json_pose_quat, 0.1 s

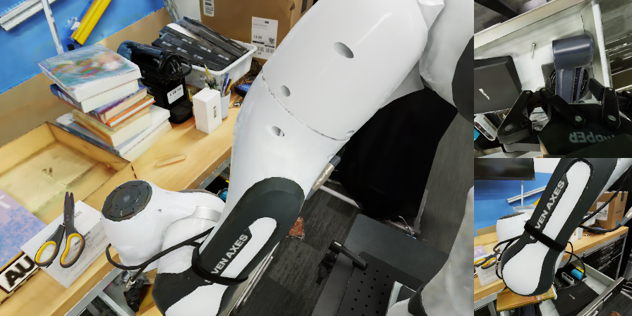R 461 278 287, -1 0 -100, 32 95 0, 68. Camera 200 377 935, 43 -58 -69, -80 -60 0
{"arm": {"position": [0.461, 0.278, 0.287], "rotation": [0.003, -0.163, -0.987, 0.000], "gripper": 0.068}}

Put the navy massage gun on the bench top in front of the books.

{"arm": {"position": [0.469, 0.275, 0.279]}}
